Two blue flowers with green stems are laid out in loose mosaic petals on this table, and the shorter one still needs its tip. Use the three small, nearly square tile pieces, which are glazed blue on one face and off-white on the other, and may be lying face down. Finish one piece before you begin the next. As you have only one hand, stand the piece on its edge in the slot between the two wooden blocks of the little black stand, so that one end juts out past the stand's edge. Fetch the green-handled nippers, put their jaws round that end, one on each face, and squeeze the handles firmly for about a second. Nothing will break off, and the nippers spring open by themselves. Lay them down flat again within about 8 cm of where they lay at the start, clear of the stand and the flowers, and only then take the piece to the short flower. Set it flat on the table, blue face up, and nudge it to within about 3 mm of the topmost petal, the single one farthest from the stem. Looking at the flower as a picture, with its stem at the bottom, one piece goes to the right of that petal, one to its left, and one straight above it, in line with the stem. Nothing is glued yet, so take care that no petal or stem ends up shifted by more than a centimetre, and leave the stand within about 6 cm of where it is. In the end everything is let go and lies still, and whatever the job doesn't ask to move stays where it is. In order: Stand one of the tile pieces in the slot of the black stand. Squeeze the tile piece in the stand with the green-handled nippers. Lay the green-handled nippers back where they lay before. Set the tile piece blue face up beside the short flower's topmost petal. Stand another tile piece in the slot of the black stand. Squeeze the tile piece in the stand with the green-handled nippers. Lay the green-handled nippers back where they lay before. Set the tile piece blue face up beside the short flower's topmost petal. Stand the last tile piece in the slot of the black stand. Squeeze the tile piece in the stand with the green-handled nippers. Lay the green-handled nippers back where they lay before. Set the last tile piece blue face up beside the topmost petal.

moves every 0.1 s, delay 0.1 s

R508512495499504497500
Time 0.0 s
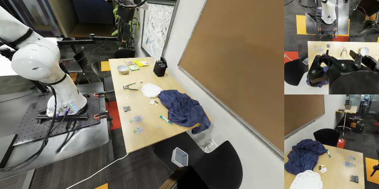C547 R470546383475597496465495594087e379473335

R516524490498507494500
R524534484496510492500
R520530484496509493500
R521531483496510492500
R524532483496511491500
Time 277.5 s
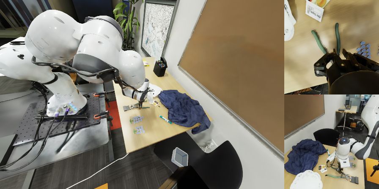C547 R510687377499600499500499400036e468531322

R502506502
R502503502
R503502501
R503501501
R502501501
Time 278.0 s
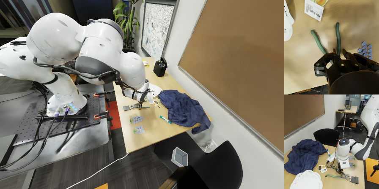C547 R510688377499600498500498400036e469533322

hold
hold
hold
hold
hold
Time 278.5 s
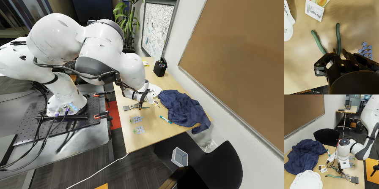C547 R510688377500600499501499400036e469533322

hold
R500500500500499500464
R500500500500499500464
R500500499500499500467
R500500499500500500476
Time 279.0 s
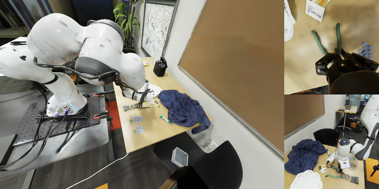C547 R510688377500600499501499400015e469533322

R500500501500500500485
R500500501500500500485
R500500501500500500485
hold
hold
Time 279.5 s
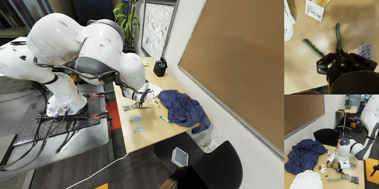C547 R510688377500600499501499400015e469533322

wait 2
R500498501
R500497501
R500496500
R499495500500501500490
R498495499500502500490
R497495498500503500490
R497495497500505500490
R496496496500506500490
R496497496500504500490
R496498496
R496498496
R496498496
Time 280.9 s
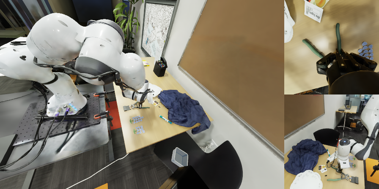C547 R510688377500600499498499400015e469533322

R496498496
R496498496
R496498496
R496498496
R496498496
R496498496
R496497496
R497496497
R497496497
R497496497
R497496497
R497496497
R497496497
R497496497
R497496497
R497496497
R497492497
R497488498
R497488498
R497488497
R497488497
R497488497
R497488497
R497488497
R497488497
R497489498
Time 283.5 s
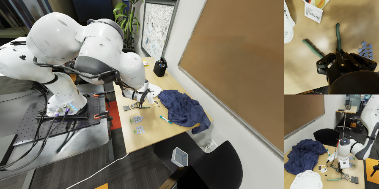C547 R510687377501600499497499400015e468532322

R497492498
R497496498
R498499499
hold
R500502501
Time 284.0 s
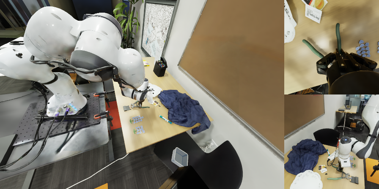C547 R509685376500600499496499400015e467529322

R501502501
R501502501
R501502501
R501503501
R501503501
R501503500
R501503500
R501503500
R501503500
R502502500
R502502500
R502502500
R502501500
hold
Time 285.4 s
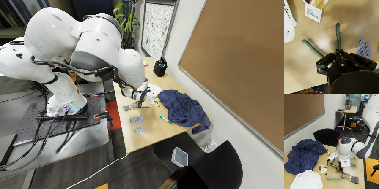C547 R510685377500600500496500400015e468530321

R501502500
R500503500
R500504500
R499505500
R499506500
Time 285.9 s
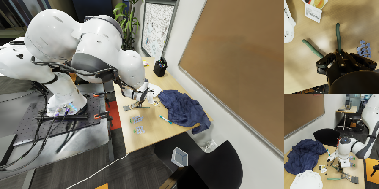C547 R510686377500600500496500400015e468531321

R500506499
R500505499
R501504498
R501502498
R501501498
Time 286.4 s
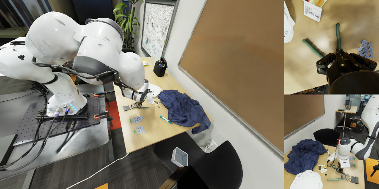C547 R509688377499600500495500400015e468532321

R501501498
R500501498
R500501498
hold
hold
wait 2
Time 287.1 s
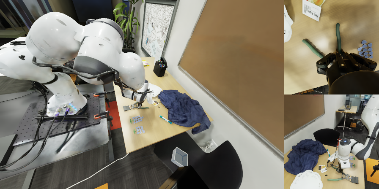C547 R509688376499600499497499400015e468532322

hold
hold
hold
hold
hold
hold
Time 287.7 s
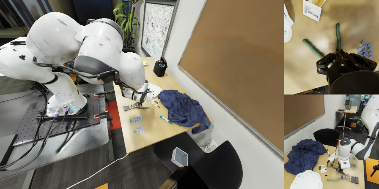C547 R509688377500600499496499400015e468532322

hold
hold
hold
R500499499500500500521
R500499499500500500521
R500499499500500500521
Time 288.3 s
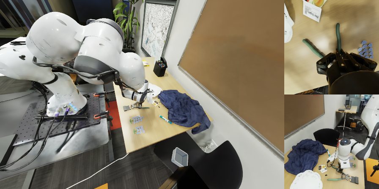C547 R510688377500600500496500400023e468532322

R498500499500500501513
R497501499
R496502499
R496502499
R496502499
R497502499
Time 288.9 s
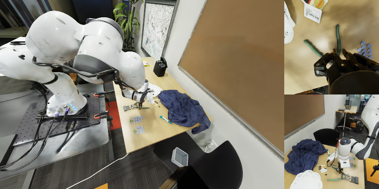C547 R510687377501600500496500400036e468532322

R498501499
hold
hold
R499494500
R499488500
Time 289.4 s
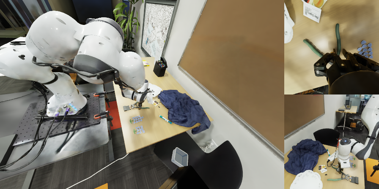C547 R510688377500600500496500400036e468531322

R499482500500497500500
R498477500499494500500
R491481503499487500500
R483486507499481500500
R477492510499476500540
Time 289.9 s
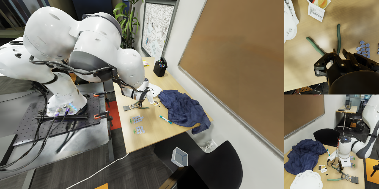C547 R508683378499600501505501400036e467529321

R475496511499474499540
R477500511499475499540
R482502510499478498540
R489501508499483498531
R496504506499489498523
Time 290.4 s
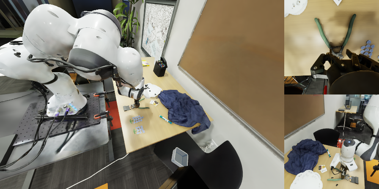C547 R498684382498600501533501405077e467528322

R501507503499494498515
R504508502499496497506
R505510502499497498500
R507512503499498498500
R508512505
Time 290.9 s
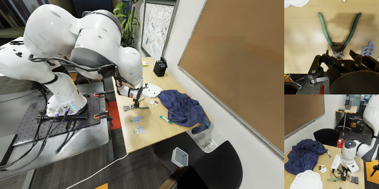C547 R497685382498600500536500407087e467528323

R510513505
R512514506
R511512506
R510510505
R509509504
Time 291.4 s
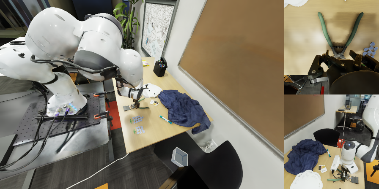C547 R498687382498600500536500407087e468530324

R508507503
R508507503
R507506503
R505505503
R502503501
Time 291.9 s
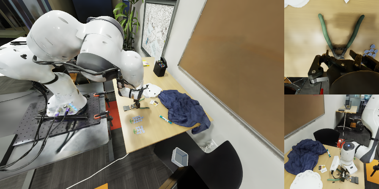C547 R500689383499600499538500407087e469532324

R501501500
hold
hold
R499498499
R499498499
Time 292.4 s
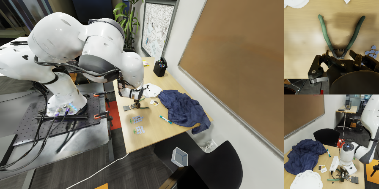C547 R500689383500600499537499407087e469532325

R499498499
R499498499
R499498499
R499498500
R499498499
R499498499
R499498499
R499498500
R499498499
R499498499
R499498499
R499498500
R499498501
R498499502
R499499502500500500460
R499499502501500500460
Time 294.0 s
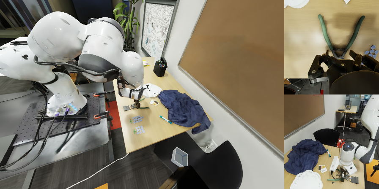C547 R500689383500600499537499407084e469532325

R500500502501500500460
R500500502501500500460
R499501501500500500460
R497503503501500500460
R497505502501500501460
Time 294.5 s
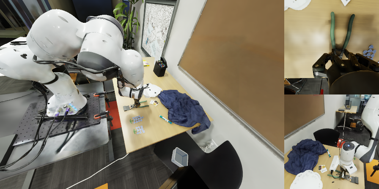C547 R501687383501600499537498407041e469531325

R496503502501500501460
R496503503501500501460
R496503503501500501460
R496503503
R496503503
R496503503
R496503503
R496503503
R496503503
R496503503
R496503502
R496503502
R496503502
R496503502
R496503502
R496503502
R496503502
R496503502
R496503502
R496503502
R496503502
R496503502
R496503502
R496503502
R496503502
R496503502501500501514
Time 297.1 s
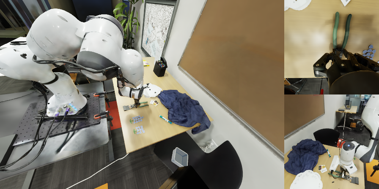C547 R501687383501600498537498407041e469531325

R496503502501500501513
R496503502501500501526
R500502502501500500520
R506500500501500499524
R510498499501500498516
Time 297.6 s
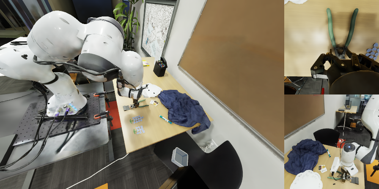C547 R497689384498600499537500407067e469532324

R511490498500500498513
R510484498500500498507
R509477497500502499500
R507471496499504499500
R510473492498508500500
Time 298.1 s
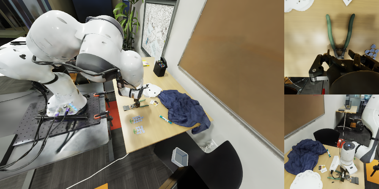C547 R501686385500600501534501406080e468530323

R511477489498510500500
R512482487497511501500
R510486487497511501500
R507489489497509501500
R506494491497507501460
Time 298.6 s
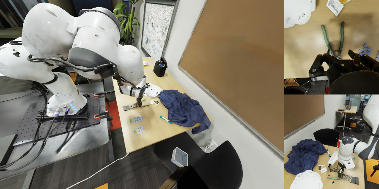C547 R506681383501600502523502403080e467527321

R506497492497506501460
R507499493497506501460
R509501493497505501468
R508503493497505501477
R506503495497504501486
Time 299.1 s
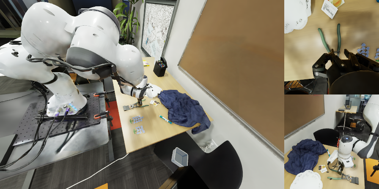C547 R508680381501600502518502402040e466527321

R503503496497503501495
R501503497497502501500
R501503497497502501500
R501503497498501501500
R501503499
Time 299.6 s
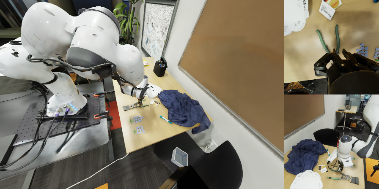C547 R508680380501600501516501401035e466527321

R501502500
hold
hold
hold
hold
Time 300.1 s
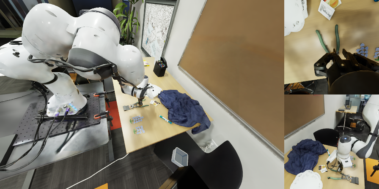C547 R509681380500600500515500401035e467527321

hold
hold
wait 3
R502504501
R503509501500498500500
R503509501
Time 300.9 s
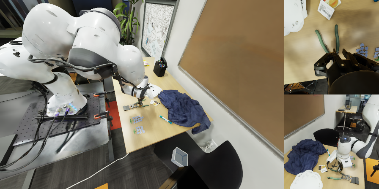C547 R509681380500600499515499401035e467528322

R502512502
R502512502
R502512502
R502512502
R502513502
